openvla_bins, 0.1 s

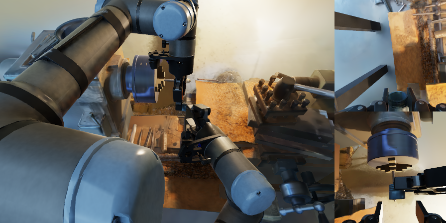R 74 8 620, -30 -50 81, 3 -86 -51, 49. L 40 -22 658, -1 86 51, 20 -50 84, 28. Camera 758, -2 -63 -77

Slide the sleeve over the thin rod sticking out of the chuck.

126 125 133 128 128 128 140 128 128 128 128 128 128 0
